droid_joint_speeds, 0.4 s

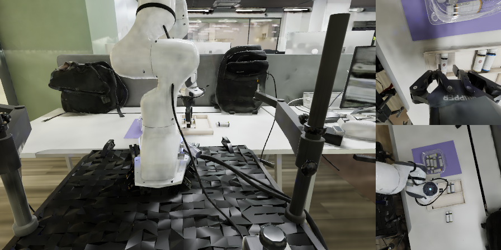R joints -6 27 -6 -139 11 165 75, 464 -121 40, 0 0 -100, 99 -15 0, 42. Camera -641 -68 443, 94 -4 -35, -4 -100 0

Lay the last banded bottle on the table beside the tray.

[-0.03, 0.08, 0.03, 0.02, 0.01, 0.05, -0.01, 0.52]
